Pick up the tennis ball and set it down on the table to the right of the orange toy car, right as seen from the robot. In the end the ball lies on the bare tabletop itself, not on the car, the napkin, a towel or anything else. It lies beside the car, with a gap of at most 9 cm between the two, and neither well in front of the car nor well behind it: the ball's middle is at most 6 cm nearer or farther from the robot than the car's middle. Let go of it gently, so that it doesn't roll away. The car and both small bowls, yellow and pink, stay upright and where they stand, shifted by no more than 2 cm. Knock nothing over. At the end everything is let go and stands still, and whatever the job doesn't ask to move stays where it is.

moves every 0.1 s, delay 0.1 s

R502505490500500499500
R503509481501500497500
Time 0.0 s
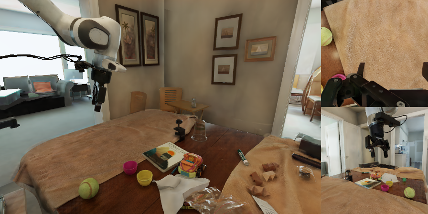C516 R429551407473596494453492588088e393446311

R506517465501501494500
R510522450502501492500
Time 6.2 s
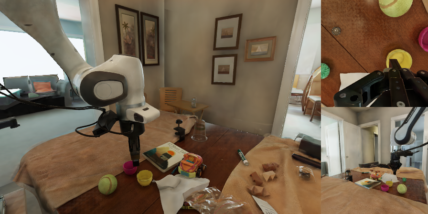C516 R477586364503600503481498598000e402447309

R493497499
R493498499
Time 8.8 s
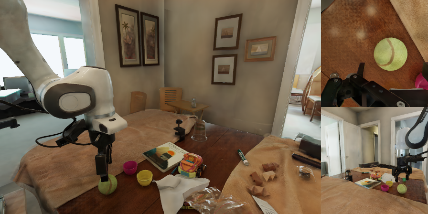C516 R453594362501600500483500599088e393446307

R498503503
R499502501
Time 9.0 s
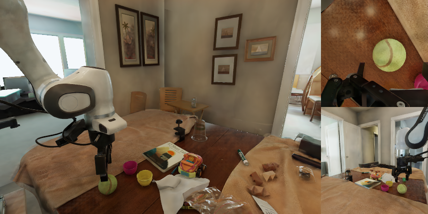C516 R452595363500600500484500599088e393446307

hold
R502500499
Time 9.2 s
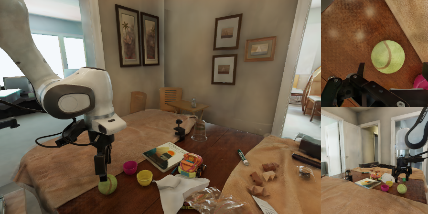C516 R452595363500600500485500599088e394446308

R502499500
R502499500
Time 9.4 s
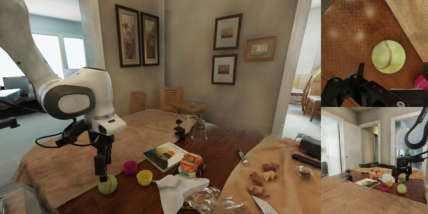C516 R452595363500600500485500599088e394446308

hold
hold
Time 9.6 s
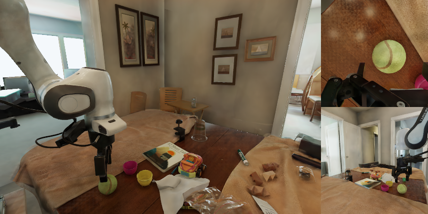C516 R452595363500600500485500599088e394446308

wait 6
R499513500
R499526500
R499535500
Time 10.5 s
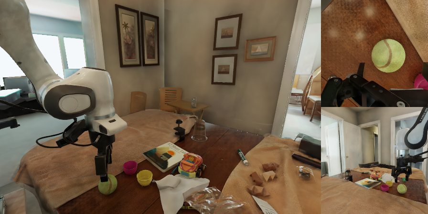C516 R452596363500600501485499599088e395446309

R499541498
R499536498
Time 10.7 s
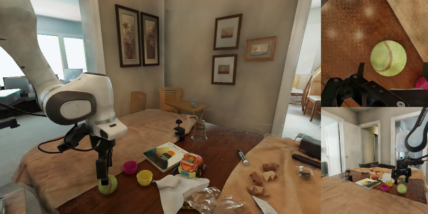C516 R452600364500600501484499599088e399447311

R499529499
R500520500
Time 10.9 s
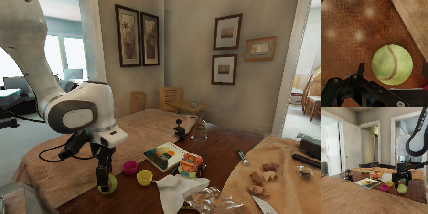C516 R452605363499600501483499599088e404448314

R502512501
R503507500
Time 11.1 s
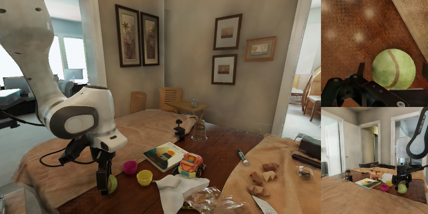C516 R451609363499600501483499599088e408450316

R504504499
R503502499
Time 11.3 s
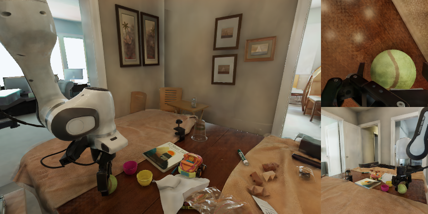C516 R451609363499600501483499599088e409450317

R503502499
R502501498
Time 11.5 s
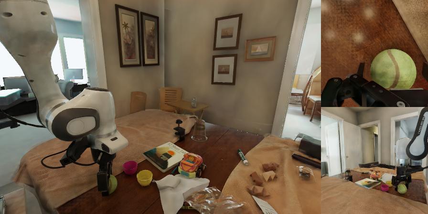C516 R451609364499600501483499599088e409450317

R502502498
R501501498499501499460
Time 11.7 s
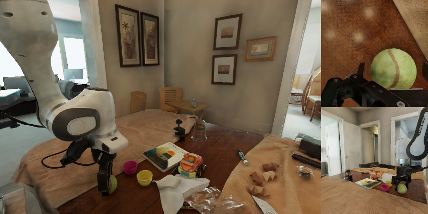C516 R452609363499600501484499599088e409450317

R500501499500501500460
R499500501500500500460
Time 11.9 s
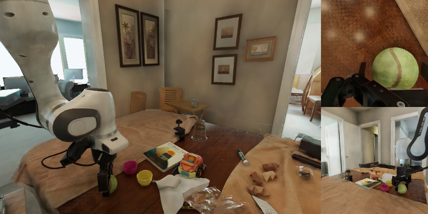C516 R452610363500600500484500599080e410450317

R499500501500500500460
R499499501500500500460
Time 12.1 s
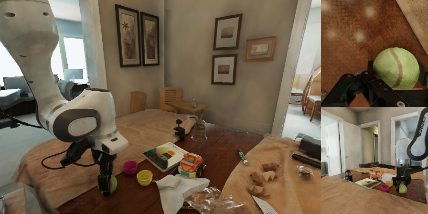C516 R452610363500600500484500599065e410450317

R499499501500500500460
R499499501500500500460
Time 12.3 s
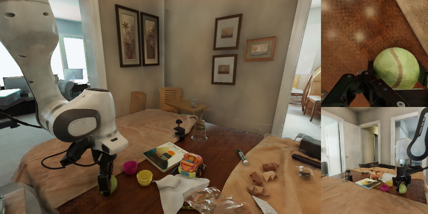C516 R452610363500600500484500599065e410450317

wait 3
R499490501
R500480501
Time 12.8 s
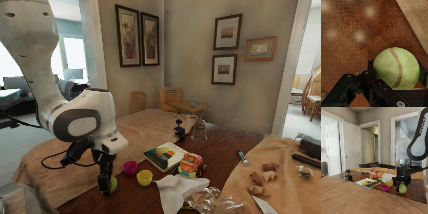C516 R452610363500600500484500599064e410450317

R506463502500502500490
R512448500499503501490
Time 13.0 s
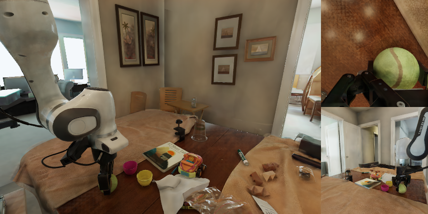C516 R453609364500600501486499599064e408450316

R532441501499504501490
R549439503499506500490
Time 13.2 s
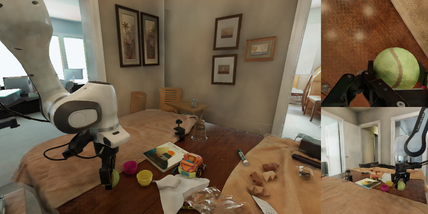C516 R456601365500600501490499599064e403448313

R566455503500507501490
R578472502499508502490
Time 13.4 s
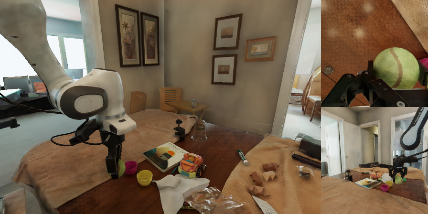C516 R462594367502600501492499600064e400447311

R585489502499508503490
R589501504498508504490
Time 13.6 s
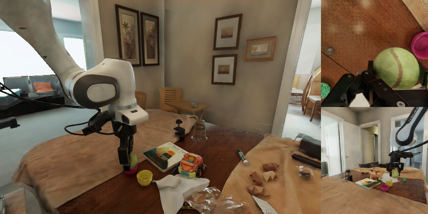C516 R473588368503600502498498600064e402447310

R591508506498507504490
R592510508498508504490
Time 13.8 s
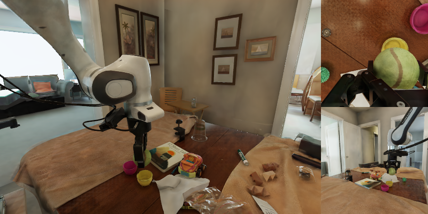C516 R486587369503600502503497600064e409449313

R592510509498508504490
R593508510498508504490
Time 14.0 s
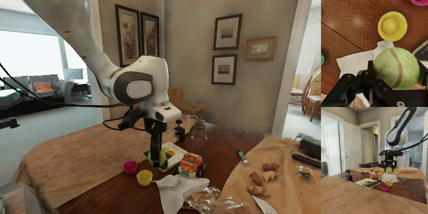C516 R499587370503600503508497600064e417453316

R593508510497509504490
R594507510498510504490
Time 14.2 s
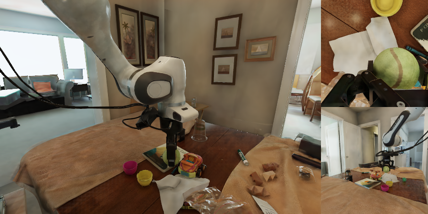C516 R512587371503600502512497599064e425457319

R588511510498510503490
R583514509498510503490
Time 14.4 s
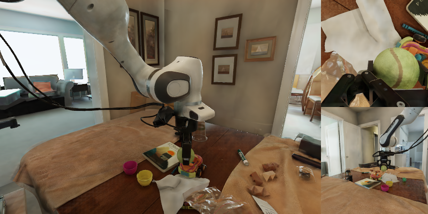C516 R525588373502600502517498598064e433463322

R570519508499509504490
R559523506499508504490
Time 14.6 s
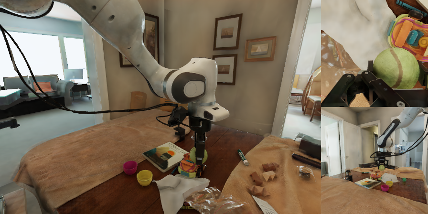C516 R538589375503600501523499597064e441471325

R543523504499505504490
R530522502500503503490
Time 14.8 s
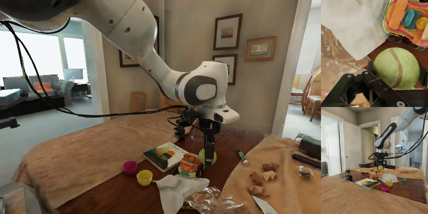C516 R544592376502600500525499597064e445476326

R518515501500502503490
R510508499500501503490
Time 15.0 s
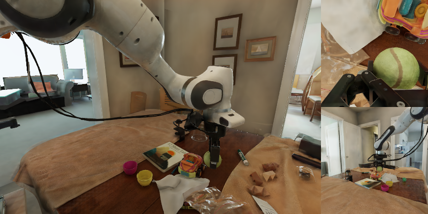C516 R548595377502600500527499596064e448480328

R505502497500501503490
R502499496500501503490
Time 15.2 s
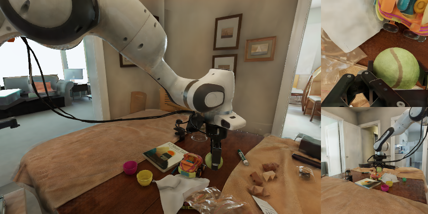C516 R549597377503600500527499596064e450482328

R500499495500501504490
R500500494500501504490
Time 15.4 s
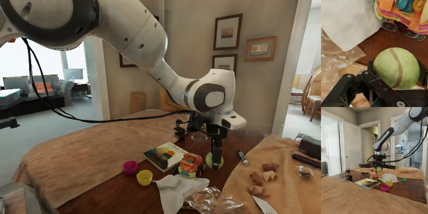C516 R550596377502600500527499596064e450483328

R500501495500501503490
R501502498
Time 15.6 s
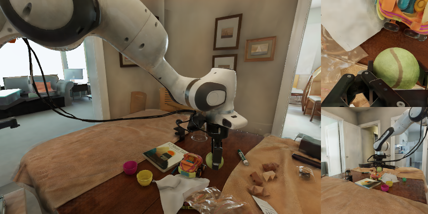C516 R550596376501600499528500596064e450483328

R500502500
R499501503
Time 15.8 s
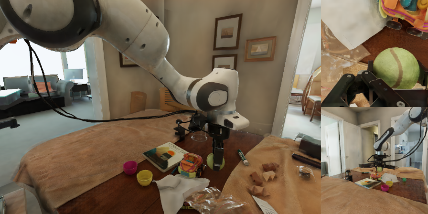C516 R550596375500600499528501596064e451483328

R498500503
R498499503
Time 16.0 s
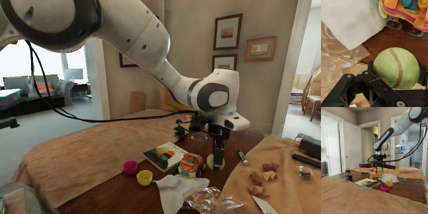C516 R550597376500600499528501596064e451484328

R499499501
hold
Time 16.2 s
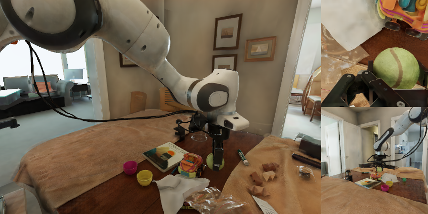C516 R550597376500600500528500596064e451484328

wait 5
R499510499
R499520498500498500490
R499528498
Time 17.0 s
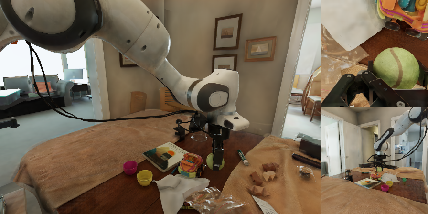C516 R550597376499600500528501596064e451484328

R501532498
R503529500
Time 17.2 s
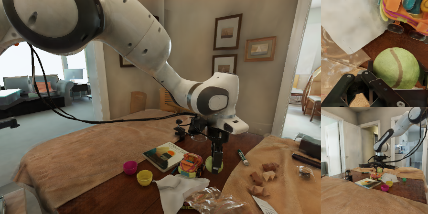C516 R549601375498600499527501596064e452485328

R505524501501499497490
R506517502501499497490
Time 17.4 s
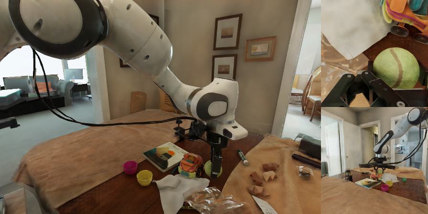C516 R548605375497600499527502596064e453487329

R506513502501499496490
R506509502501499496490
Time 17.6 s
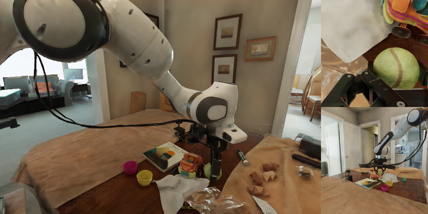C516 R548607375497600499527502596064e453488329

R506508502501499497490
R505508501501499497490
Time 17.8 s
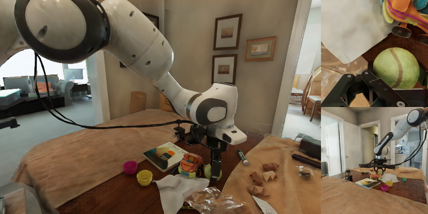C516 R548608375497600499527501596064e454489329

R506508501501499497490
R506507501501499497490
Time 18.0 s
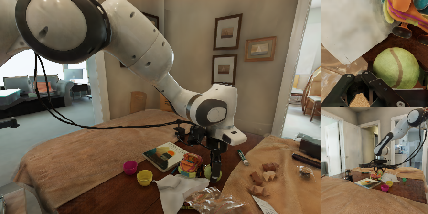C516 R548609375497600499527501596064e454489329

R506505501501499497490
R506504502501500497490
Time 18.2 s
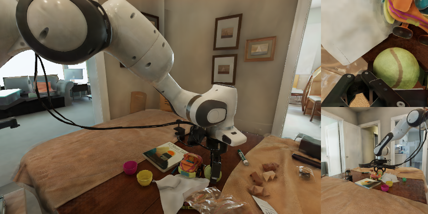C516 R548609375497600499527502596065e454489329

R506504502501500497490
R504504501
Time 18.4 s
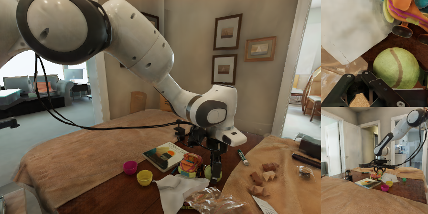C516 R549609375498600500527501596065e454489329

R502503500
R501502499
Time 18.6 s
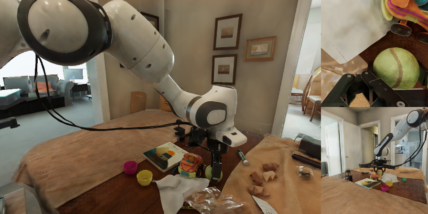C516 R550610376499600500527500596065e454490329

R500502499
R500502499
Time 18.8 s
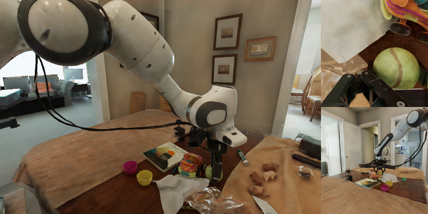C516 R550610376500600500527500596065e454490329

R500502499
R499502499500500500523
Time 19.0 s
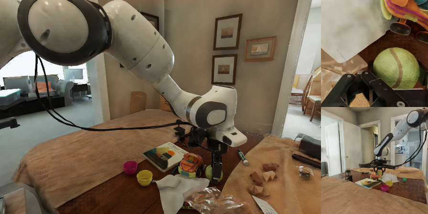C516 R550610376500600500527500596065e454490329

R499502499500500500523
R499502499500500500523
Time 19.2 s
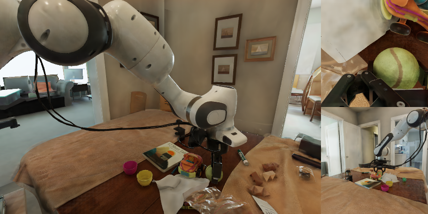C516 R550610376500600500527500596068e454490329

R499501498500500500517
R498495498500500500508
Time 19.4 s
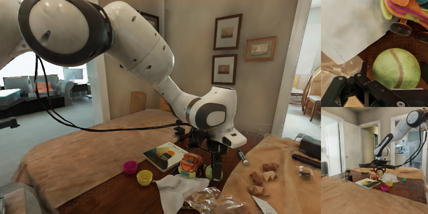C516 R550611376500600501527499596084e454490329

R498490498
R498481498
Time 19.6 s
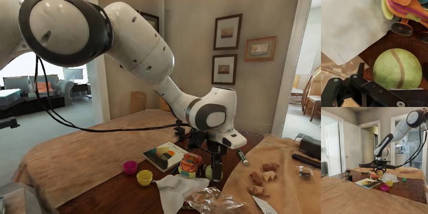C516 R550611376500600501527499596088e454490329

R497472498
R497456498
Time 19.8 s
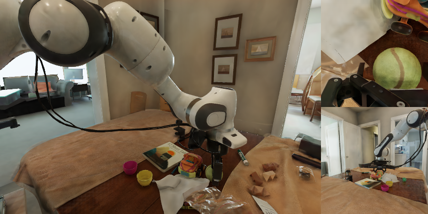C516 R551610376501600501527499596088e454490329

R494444498
R491433496
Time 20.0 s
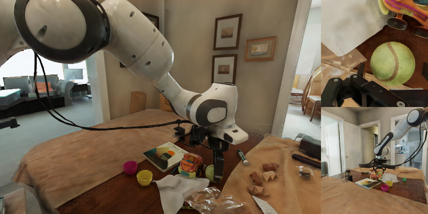C516 R552606376502600501527498596088e453488329

R488427495498500503500
R487444495498500503500
